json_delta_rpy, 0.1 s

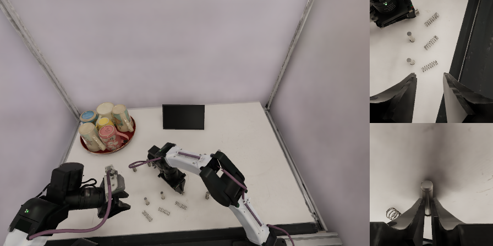R 248 -15 12, -3 -4 -100, 68 -74 1, 10. L 134 150 222, 23 -80 -55, -96 -28 1, 36. Camera -105 -46 859, 66 -1 -75, -5 -100 -3

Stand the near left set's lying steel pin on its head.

{"right": {"position": {"x": 0.8, "y": 0.3, "z": 1.2}, "grip": 0.00}}
